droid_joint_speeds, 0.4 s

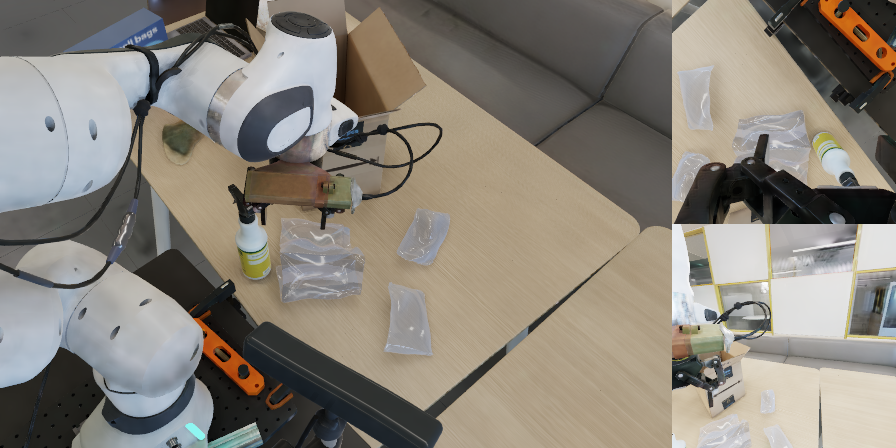R joints 12 -40 -10 -160 -6 116 -37, 300 15 401, -8 2 -100, -69 72 7, 88. Camera -40 -424 1098, 44 44 -78, 72 -70 1

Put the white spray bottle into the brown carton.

[0.31, 0.15, -0.21, -0.02, 0.15, 0.27, -0.61, 0.01]
